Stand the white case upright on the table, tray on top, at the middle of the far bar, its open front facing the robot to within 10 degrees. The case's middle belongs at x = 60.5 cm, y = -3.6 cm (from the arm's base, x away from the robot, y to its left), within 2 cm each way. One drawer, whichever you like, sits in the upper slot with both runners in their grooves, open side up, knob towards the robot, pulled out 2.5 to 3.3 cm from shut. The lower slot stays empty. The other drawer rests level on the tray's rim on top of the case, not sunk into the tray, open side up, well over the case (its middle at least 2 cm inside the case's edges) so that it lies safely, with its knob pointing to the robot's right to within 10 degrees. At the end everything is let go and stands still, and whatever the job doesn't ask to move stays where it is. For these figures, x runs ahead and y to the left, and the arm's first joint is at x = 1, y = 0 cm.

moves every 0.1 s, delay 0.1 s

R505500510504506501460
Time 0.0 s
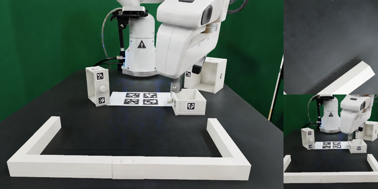C519 R523524348497598520556485582080e504404433

R509501520509513503460
R514501529513519504470
R518500533514521505489
R519499533515522505500
R518499534515522505500
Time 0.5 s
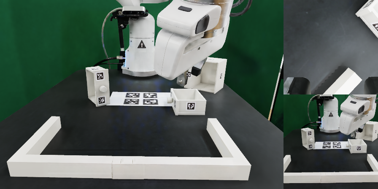C519 R527525357497594534571478567036e505404433

R517499534515523505500
R516499533515523505500
R516500534515523505500
R516500534515523505500
R516500534515523505500
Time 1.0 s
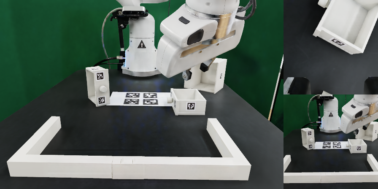C519 R533525369504586551588473539036e507404433

R517499534515522505500
R517499535515522505500
R517499535515522505500
R517498535516523506500
R517498535516523506500
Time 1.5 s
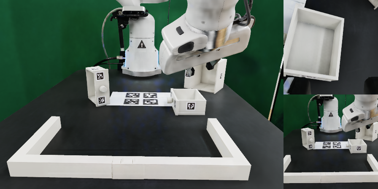C519 R539526381515576563596474509036e507404433

R517497535516523506500
R517497535515522505500
R516496535515522505500
R516495536515522506500
R516494536515522506500
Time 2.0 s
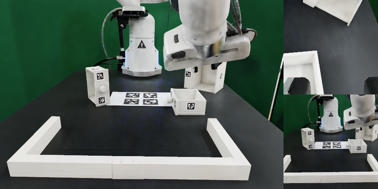C519 R544527392528565570596480480036e507404433

R516492536515522506500
R516491537515522506500
R515489535514521506500
R511488528510516505500
R509489524507512504500
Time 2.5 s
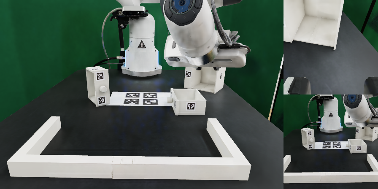C519 R551529404544553573587494451036e507404433

R509491520504509503500
R509493518502507502500
R509494516501506502500
R508495514501505503500
R507494513501505503500
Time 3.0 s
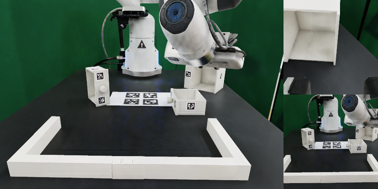C519 R553530409549549572584497446036e507403434

R507494512501505503500
R507494512500505502500
R506494511500504502500
R505493509499504502500
R504492506499503502500
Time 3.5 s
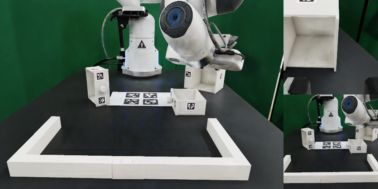C519 R555530412550548572582499443036e508403434

R503491505499503502500
R503491504499502502500
R503491504499502502500
R502492504
R501494503
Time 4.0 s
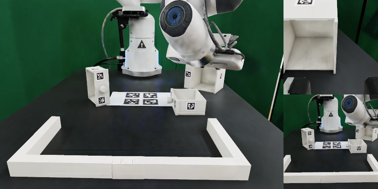C519 R555529412551549571581500442035e508402435

R500496502
hold
hold
R500503499
R500503499
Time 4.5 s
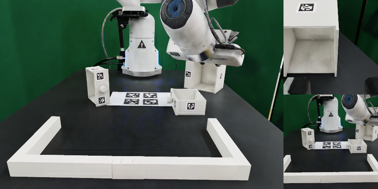C519 R555528413551550570581500441035e508401438

R500503499
R500503499
R500503499
R500503499
R500503499
R500503499
R507508507
R513514514
R519518522
R522520527
R521519528499499499500
R518516525
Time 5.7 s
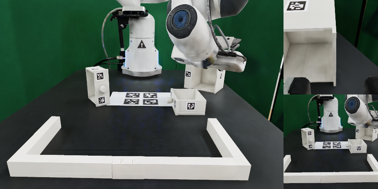C519 R561533419552549570580502440035e510402436

R513513520
R508508513
R506506510
R506505509
R506505509
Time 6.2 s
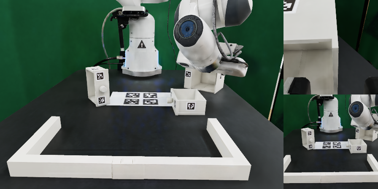C519 R565538425552549570580502440035e513404434

R506505510
R506505510
R506505510
R506505509
R505504507
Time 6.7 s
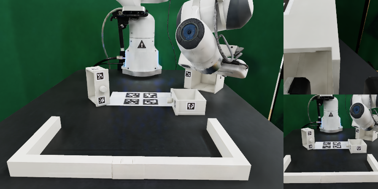C519 R567539427552549570580502440035e514405434

R503502505
R502501504
R501500503
R501500503
R501500503
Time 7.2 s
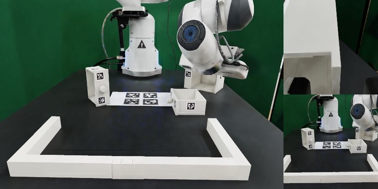C519 R568540428552549570580502440035e514405433

R501500503
R501500502
hold
hold
hold
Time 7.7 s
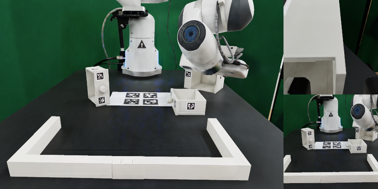C519 R568540429551550570581500441035e515405433

hold
R499499499500501500465
R499499499500501500465
R499499500500501500481
hold
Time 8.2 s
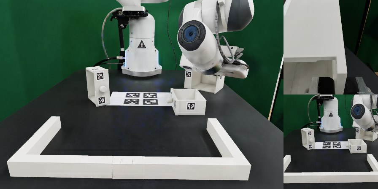C519 R568540429552550570580500441003e514405434

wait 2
R495481496500498500498
R490463492500495500498
R477453480500487500498
R464447470500480501498
R459452463501478503498
R460460461501479503498
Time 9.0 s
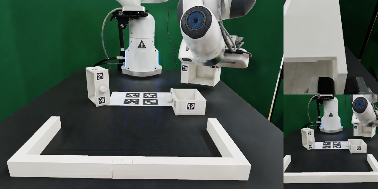C519 R561529423541550576589496454004e512401438

R467470467502482504498
R467478469502481504498
R465482468502480504498
R469486471503482504498
R467491467503481503498
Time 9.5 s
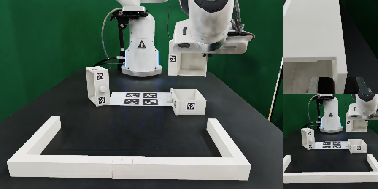C519 R550519413522552583597497476004e510400439

R463497464503479503498
R467501467503481502498
R466503465504481502498
R463504463504479503498
R467503466503482503498
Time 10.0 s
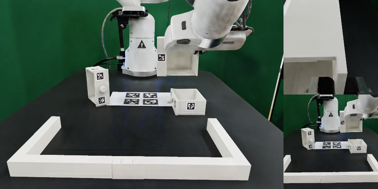C519 R539518403502552585600497499004e510403435

R466503463503481503498
R463503462503480504498
R466503466503482504498
R465506464502482504498
R462508462502480504498
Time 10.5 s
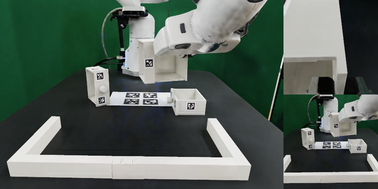C519 R529519393483552584598497521004e510408429

R466507466502482505498
R465509464502481505498
R464511462502480505498
R467510465502482505498
R468515466502483505498
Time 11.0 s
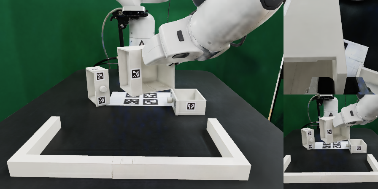C519 R518523383465553577590496543004e510414424

R470517468502484506498
R472519469501485506498
R478515474501488506498
R484517480500492505498
R489516484500494505498
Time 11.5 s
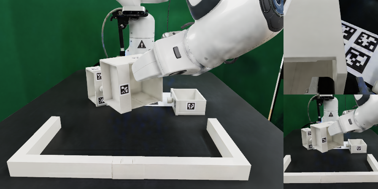C519 R511529376454551572583496556004e511419420

R490516486499495505498
R491514487499496506498
R491513488499496506498
R490511488499497506498
R490511488499497506498
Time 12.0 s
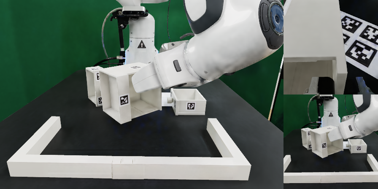C519 R511534376453551572582496557004e511423418

R490511488499497506498
R491510488499497506498
R491507488499497506498
R491504488499497506498
R491502489499497506498
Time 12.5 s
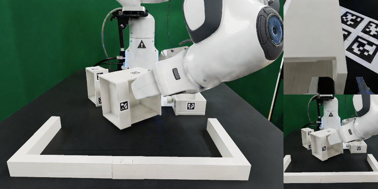C519 R510537375453551572582495557004e512425417

R491501489499497506498
R493501491499498505498
R496500495500499504498
R498499498
hold
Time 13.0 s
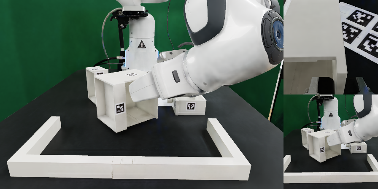C519 R508538372449550570580499560004e512427416

hold
hold
hold
hold
hold
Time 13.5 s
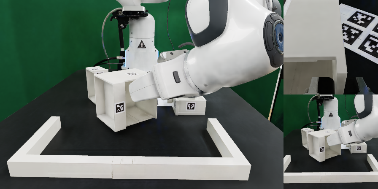C519 R508537372448549570581500559004e513427415

R500502499
R500504497
R500506495
R500506495
R500509496
R499510497
R499508497
R500506498
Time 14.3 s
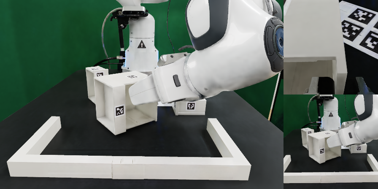C519 R508539371448549570581500559004e513429415

R500504498
R500502498
R500502498
R500502498
R500502499
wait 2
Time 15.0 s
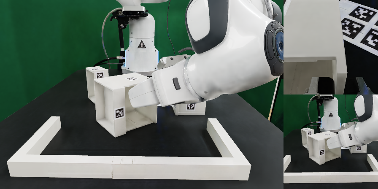C519 R508540371448549570581500559004e513430414

hold
R500501500500500500532
R500501500500500500532
R500501500500500500521
hold
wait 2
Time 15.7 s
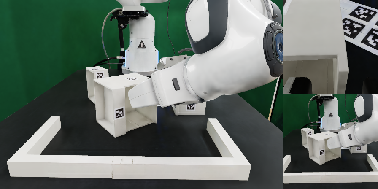C519 R508540371448549570581500559034e513430414

hold
R508493489
R515485479
R519482475
R514475473500506499500
R507471473500512498500
R494469478500520497500
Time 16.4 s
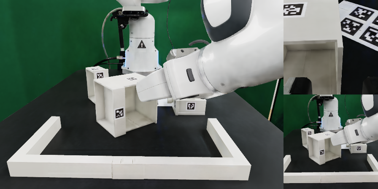C519 R512534364448549570581503559034e514432413

R484468481499526497500
R477471485499529497500
R475473487499530497500
R476477488499530497500
R478480488498530497500
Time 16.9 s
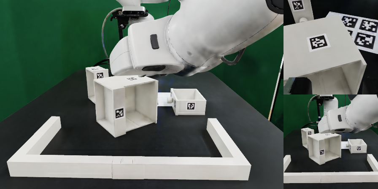C519 R504520357472551582595504530034e508433412

R480486488498529497500
R480491487498529497500
R480496487498529498500
R479499486499529498500
R478501486499529497500
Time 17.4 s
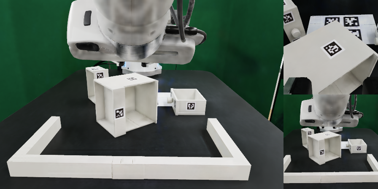C519 R495516353498554584600505499034e499435411

R478501485498529497500
R477501484498529497500
R477500484498529497500
R477502483498529498500
R477505483498530498500
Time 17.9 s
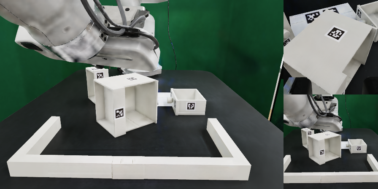C519 R485517348529556578593504463034e488440410

R477508482497530498500
R477511482496529498500
R484508486497521498500
R485507487497520498500
R488506486498519498500
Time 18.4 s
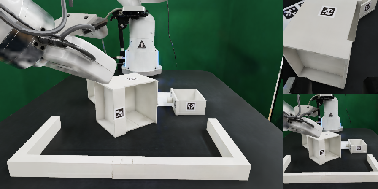C519 R476521344550557565578503437034e479443411

R489505486498519498500
R490503489498515498500
R494505493498513498500
R498505495498511498500
R502506497498511497500
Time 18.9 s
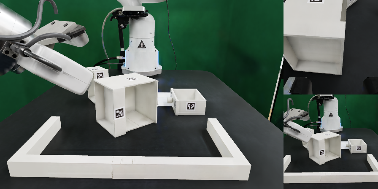C519 R473524341558559557568503427034e476444412

R503507499498511497500
R502506501498511497500
R501504502498511498500
R501499502499509498500
R501494502499508498500
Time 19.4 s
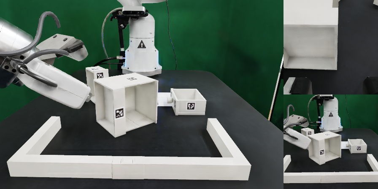C519 R474529341562559552563502423034e475444412

R501491501499506498500
R500489500498506498500
R500489500498506498500
R500489500498506498500
R500491502499505498500
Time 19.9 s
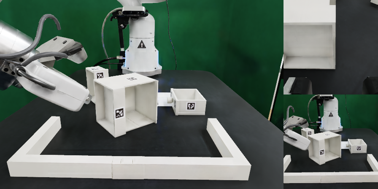C519 R474529340563559550561501421034e475442413

R500494504500503498500
R502499504
R503503502
R503504500
R502503499
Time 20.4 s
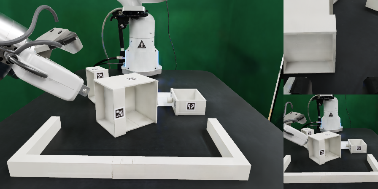C519 R474527342566558548559500419034e475439414

R501502498
R499501498
R499501498
R498501498
R498501498
R498501498
R498501498
R499501498
R499502499
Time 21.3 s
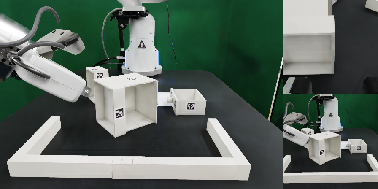C519 R474527342566558548559500419034e475439414

R499502499
R500502500
R500502500
hold
hold
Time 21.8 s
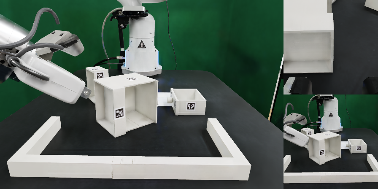C519 R474527341566558548559500419034e475440414

hold
R500498501
R500498501
R507505507
R514512513
R521518518
R526522522
R527520523
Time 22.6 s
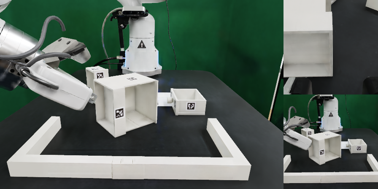C519 R478532343566557549559501419034e475440413

R525515522
R521508520
R514501516
R511499515497500501500
R510498513497500501500
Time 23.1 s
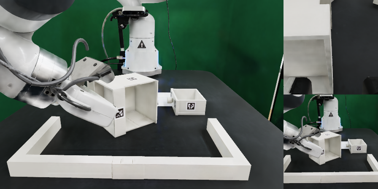C519 R484539348565557550560502420034e478438413

R510499513497501500500
R510500512497501500500
R511501512497501500500
R511501512497500500500
R511501511497500500500
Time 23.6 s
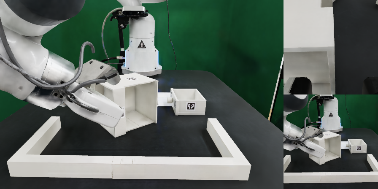C519 R487540350566556550560502420034e479437413

R508499510497500501500
R506497508497501501500
R504495507496501501500
R504494507496501500500
R504494507497501500500
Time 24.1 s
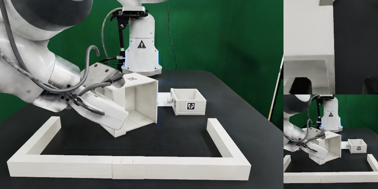C519 R488541351565557550560502420034e479436414

R504494507497501500500
R503496508
R503498509
R502502509
R501504507
